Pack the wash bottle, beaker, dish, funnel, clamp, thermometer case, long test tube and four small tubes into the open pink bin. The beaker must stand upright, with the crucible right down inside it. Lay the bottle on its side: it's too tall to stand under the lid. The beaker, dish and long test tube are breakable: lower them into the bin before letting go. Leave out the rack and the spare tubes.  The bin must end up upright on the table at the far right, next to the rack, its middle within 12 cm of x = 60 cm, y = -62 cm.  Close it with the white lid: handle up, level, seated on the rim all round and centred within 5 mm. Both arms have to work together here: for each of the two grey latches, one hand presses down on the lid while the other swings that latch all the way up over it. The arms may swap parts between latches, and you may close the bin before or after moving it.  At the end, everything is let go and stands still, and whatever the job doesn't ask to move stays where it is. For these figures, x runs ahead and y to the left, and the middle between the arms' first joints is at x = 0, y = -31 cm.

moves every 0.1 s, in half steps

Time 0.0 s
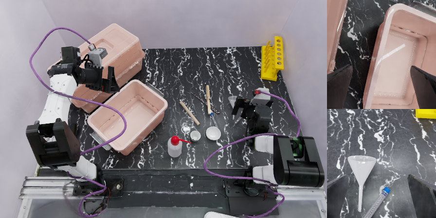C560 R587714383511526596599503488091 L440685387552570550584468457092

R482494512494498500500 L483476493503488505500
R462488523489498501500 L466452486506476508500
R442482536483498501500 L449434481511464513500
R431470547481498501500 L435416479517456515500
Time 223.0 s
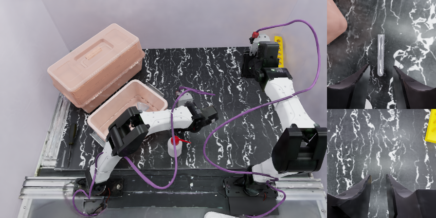C560 R579680403499559581600501500023 L511724362475575561596511526038

L491530510496502505500
L489528509496502505500
L488528511496502505500
L488528513
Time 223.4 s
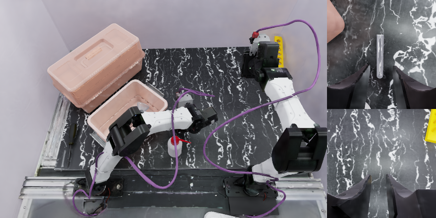C560 R579680403499559581600501500023 L511726363475575561596511526038

L487530515
L488528513
L488530513
L488530511
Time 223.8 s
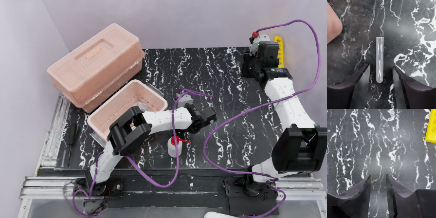C560 R579680403499559581600501500023 L510728363475575561596511526038

L490530512
L488528511
L488528511
L489530509
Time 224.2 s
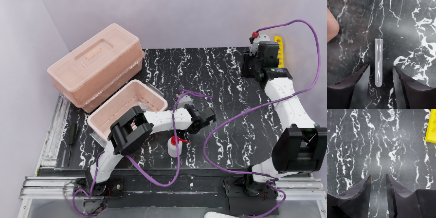C560 R579680403499559581600501500023 L510731364475575561596511525038

L490532507
L490530507
L490534507
L500500500500500500500
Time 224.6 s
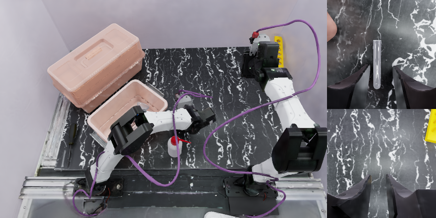C560 R579680403499559581600501500023 L511731365475575562596510526038

L500500500
hold
hold
L498502499499500502462
L498502499499500502462
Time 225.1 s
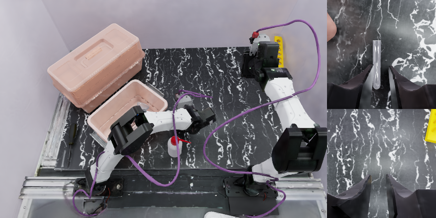C560 R579680403499559581600501500023 L511731365476575562596510526018

L498502499499500502475
L498502501500500500491
L498502501500500500491
L498502499499500502491
L498476499
L498448499
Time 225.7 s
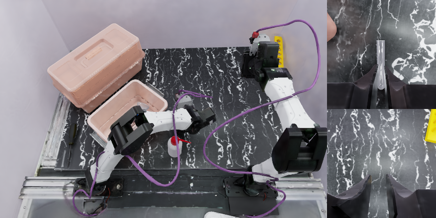C560 R579680403499559581600501500023 L510731365475575562596511526010

L502416501
L505390504
L501380502
L496378499
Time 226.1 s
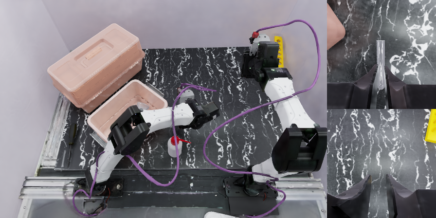C560 R579680403499559581600501500023 L512721365474575561596512525010

L491404495
L491430495
L491454495
L496464499
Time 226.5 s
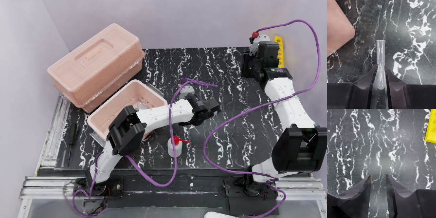C560 R579680403499559581600501500023 L511715365473575561596514525010

L502466501504500493491
L503466503505500491491
L505472504505500491491
L505482504502500494491
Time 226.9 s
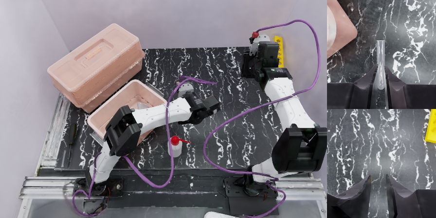C560 R579680403499559581600501500023 L511710365475575562596510526010

L503498503
L502508501
L498514499
L498514499
L498514499
L496514499
L496512499
L496512499
L496512499
L496512499
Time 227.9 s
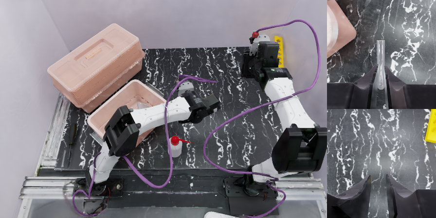C560 R579680403499559581600501500023 L511709365476574562596509526010

L498512499
L498510499
L498506499
hold
